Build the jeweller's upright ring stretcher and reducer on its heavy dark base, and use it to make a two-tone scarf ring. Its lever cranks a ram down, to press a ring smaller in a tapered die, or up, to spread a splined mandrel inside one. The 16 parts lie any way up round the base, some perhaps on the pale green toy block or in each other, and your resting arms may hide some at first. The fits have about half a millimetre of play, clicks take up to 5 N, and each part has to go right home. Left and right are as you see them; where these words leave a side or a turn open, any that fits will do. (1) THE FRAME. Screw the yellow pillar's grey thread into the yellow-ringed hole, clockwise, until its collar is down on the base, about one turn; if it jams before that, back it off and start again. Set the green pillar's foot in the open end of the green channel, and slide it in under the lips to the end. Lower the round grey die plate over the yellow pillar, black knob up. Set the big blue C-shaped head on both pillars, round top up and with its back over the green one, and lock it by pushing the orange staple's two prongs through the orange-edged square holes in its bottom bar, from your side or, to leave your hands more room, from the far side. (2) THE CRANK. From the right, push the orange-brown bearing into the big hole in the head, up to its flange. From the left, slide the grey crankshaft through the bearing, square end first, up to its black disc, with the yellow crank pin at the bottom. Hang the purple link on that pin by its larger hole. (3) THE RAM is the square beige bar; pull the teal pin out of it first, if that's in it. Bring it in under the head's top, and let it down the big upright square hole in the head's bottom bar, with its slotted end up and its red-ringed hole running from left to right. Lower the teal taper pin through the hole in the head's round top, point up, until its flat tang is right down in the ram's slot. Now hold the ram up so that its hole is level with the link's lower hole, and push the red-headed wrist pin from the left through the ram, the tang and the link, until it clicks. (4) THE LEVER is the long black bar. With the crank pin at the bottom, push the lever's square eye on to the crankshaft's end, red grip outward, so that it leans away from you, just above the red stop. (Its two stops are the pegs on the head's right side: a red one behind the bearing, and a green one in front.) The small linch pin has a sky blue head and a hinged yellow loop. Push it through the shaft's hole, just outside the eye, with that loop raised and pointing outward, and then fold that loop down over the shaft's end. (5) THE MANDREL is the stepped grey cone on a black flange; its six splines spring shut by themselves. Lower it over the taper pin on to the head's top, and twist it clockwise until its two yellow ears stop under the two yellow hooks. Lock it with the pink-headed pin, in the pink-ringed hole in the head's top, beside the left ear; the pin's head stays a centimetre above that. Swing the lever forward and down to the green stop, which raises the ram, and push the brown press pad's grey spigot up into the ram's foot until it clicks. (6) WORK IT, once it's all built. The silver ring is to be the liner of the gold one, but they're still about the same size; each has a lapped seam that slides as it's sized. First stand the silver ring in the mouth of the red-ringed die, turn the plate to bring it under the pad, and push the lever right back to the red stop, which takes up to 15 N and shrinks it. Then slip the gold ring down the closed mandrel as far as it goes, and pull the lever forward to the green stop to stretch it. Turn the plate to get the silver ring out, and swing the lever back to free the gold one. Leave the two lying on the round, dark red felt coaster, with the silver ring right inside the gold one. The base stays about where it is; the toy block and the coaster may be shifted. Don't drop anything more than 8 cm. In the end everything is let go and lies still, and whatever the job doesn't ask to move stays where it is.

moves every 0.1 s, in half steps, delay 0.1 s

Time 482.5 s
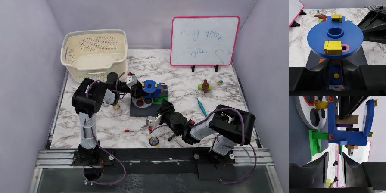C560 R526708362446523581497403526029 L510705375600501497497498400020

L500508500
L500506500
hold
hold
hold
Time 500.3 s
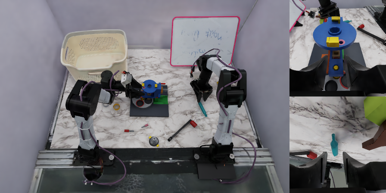C560 R586725372495596473595513530036 L504701375600501498498499400038

R490538497496500508500
R488538497496500508500
R489536495497500507500
R490530497497500507500
R490526500497500507500
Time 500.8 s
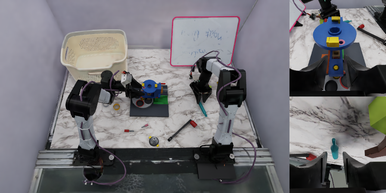C560 R586728371494596472594514530036 L504701375600501498498499400038

R491522501497500507500
R491520501497500507500
R491520501496500505500
R493518500
R494512499
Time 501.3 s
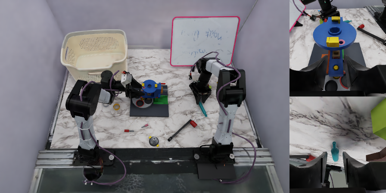C560 R585730371493595471594516530036 L504701375600501498498499400038

R497504502
hold
hold
R498498501501500502464
R500498503501500502464
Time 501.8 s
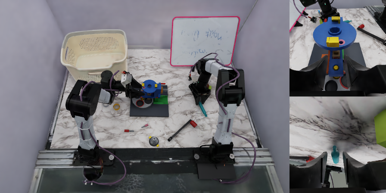C560 R585731371492595470594517530024 L504700375600501498498499400038

R501498502501500502476
R501498502502500499483
R501498502502500499483
R500498500502502499483
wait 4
R500476500
R500454500
R500454500
R500456500
R500460500
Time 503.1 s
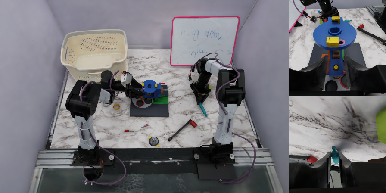C560 R585730371492595471594517530018 L504700375600501498498499400038

R500466500
R500472500
R502482499
R500492497
hold
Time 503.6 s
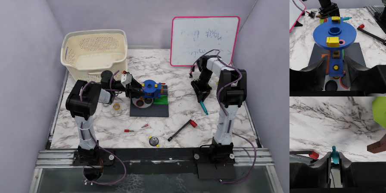C560 R584725371492595471594517530018 L504700375600501498498499400038

R500504500
R501504502
R501504502
R501504502
R501504502
R501504502
R501504502
R501504502
R501504502
R491498514507494503490 L483500510496492501500
R479490525516488506490 L465500520491482501500
R463478541527482510490 L439500532484470502500
R452464554538476515490 L420502536476462505500
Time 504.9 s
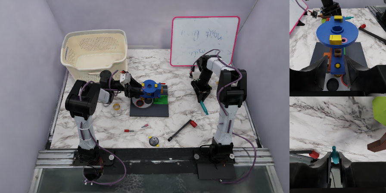C560 R584725372492596473594517531018 L500699378600501503503499400038

R452462549535478514490 L434508521475468503500
R450452553539476516490 L432520512468466503500
R446452556540476518490 L429530507464466504500
R454462545533478516490 L440534502464470504500
R446454548537476518490 L428532502464466501500
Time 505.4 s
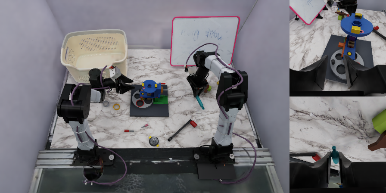C560 R576718379487599490588515545018 L485697385597503525526491404038

R441446552540474518490 L426534496464466501500
R449452546534476517490 L439538490467472502500
R442442549540474518490 L430536489464468501500
R437436550541472520490 L428538485464466501500
R445446544537476518490 L440540482468472501500
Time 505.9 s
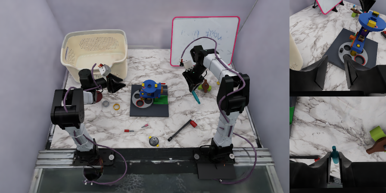C560 R569711384481598504581513557018 L472698388590509543544479413038

R439436546540474518490 L438544478466468500500
R435428547544472520490 L441546473463468497500
R444438542537476518490 L455544471466474497500
R437426543541474520490 L468542469461476494500
R433420543544472520490 L487542465456480490500
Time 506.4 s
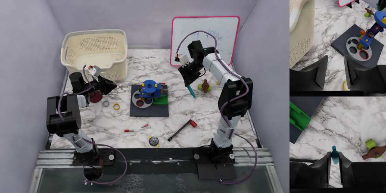C560 R561702388473595517573508568018 L461700387580515558560470426038

R441430538540474518490 L498544462457484489500
R434420535544472520490 L520542459451488483500
R431410537547472521490 L540540456449492480500
R437420535543474519490 L546536457452496481500
R432412532544472520490 L565534453450500479500
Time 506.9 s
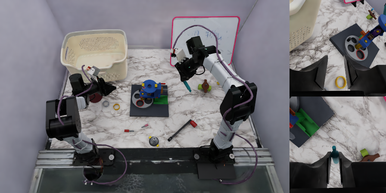C560 R552692390463588529563501578018 L463703384577522560562452438038

R431406530545472522490 L571530451449502477500
R437412528542474521490 L566528455453502479500
R430402526545474525490 L568528451452502481500
R425396522547472528490 L570526450449502480500
R426402521543474526490 L564526452451502483500
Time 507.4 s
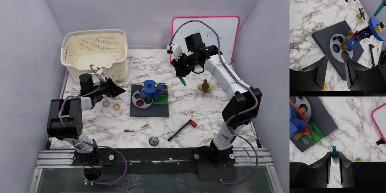C560 R544681391453580537554493584018 L475704380581525553555434448038

R419400514544474530490 L568524447450502485500
R415398509543476533490 L569524445447502484500
R420406508539478534490 L561522448452500485500
R414412497534478540490 L565522443451500486500
R410422491527478545490 L567522439446500487500
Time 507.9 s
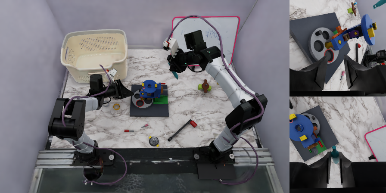C560 R533667390438566544546484588018 L488705374585529544547420463038

R420442491519480540490 L558522444453500489500
R426452489515482538490 L562520438449500490500
R434456491514484537490 L562520436446500490500
R448462493512488531490 L550522442451498493500
R446458490512486531490 L530522456462498495500
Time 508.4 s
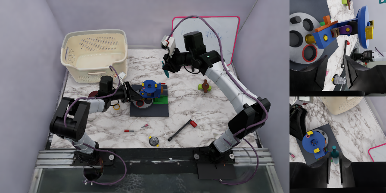C560 R524664386426554540542489590018 L501705366588533534540410482038

R442452488512486533490 L508522470474496499500
R439454480510482535490 L496522481481496501500
R439456473508482536490 L495522479486498500500
R440454472510480537490 L496522478487500502500
R441452469510480537490 L498522480488500501500
